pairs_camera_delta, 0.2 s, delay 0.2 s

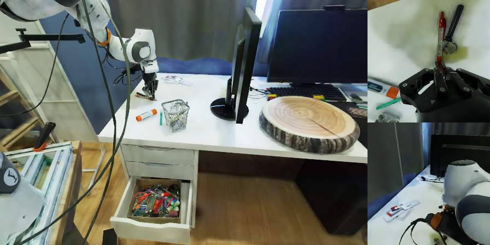R -174 -136 1029, 1 81 58, 38 -54 75, 10. Camera 500, 0 -82 -58

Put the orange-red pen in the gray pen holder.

position x=+14 y=-32 z=-62 rotation rx=-2.1 ry=+2.5 rz=-2.4 grip=-10
